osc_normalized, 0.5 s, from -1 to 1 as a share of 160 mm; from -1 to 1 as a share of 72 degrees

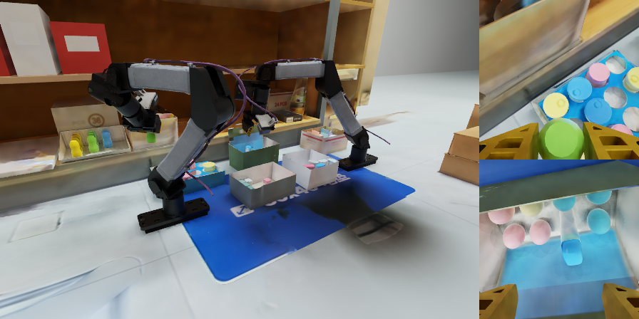R 196 2 153, 20 0 -98, 9 100 2, 53. L 197 404 223, 62 -42 -66, -57 -82 -1, 25. Camera -624 524 449, 81 -44 -39, -48 -88 0

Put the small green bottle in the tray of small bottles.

[0.026, 0.025, -0.106, -0.003, 0.000, 0.026, -0.13, 0.396, 0.597, -0.009, -0.027, -0.063, 0.483, 0.52]
